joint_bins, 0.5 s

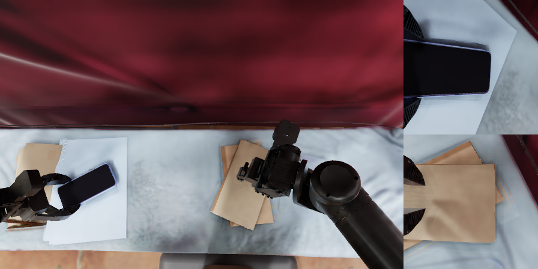R joints -1 -12 30 -86 -89 38 -60, 281 -50 40, 8 19 -98, -38 -90 -21, 31. L joints 0 49 -31 -37 9 -32 -43, 238 451 17, 26 -46 -85, -87 -50 0, 78. Camera 149 46 797, 33 5 -94, 2 -100 -4

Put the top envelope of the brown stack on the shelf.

125 124 134 130 124 123 129 81 124 125 127 138 126 122 127 255
